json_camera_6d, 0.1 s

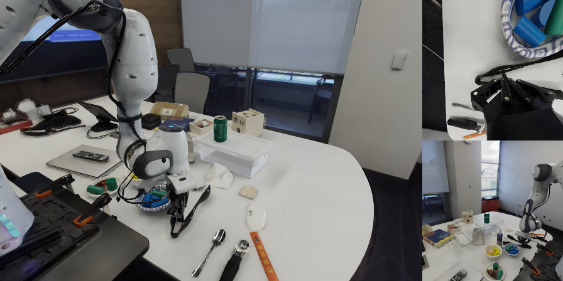R -107 273 814, 2 90 43, 30 -41 86, 0. Camera 614, -2 -90 -43
{"arm": {"position": [-0.107, 0.273, 0.814], "rotation": [-0.955, -0.111, 0.274, 0.295, -0.412, 0.862], "gripper": 0.000}}

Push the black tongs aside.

{"arm": {"position": [-0.119, 0.281, 0.797], "rotation": [-0.958, -0.114, 0.264, 0.287, -0.417, 0.863], "gripper": 0.000}}
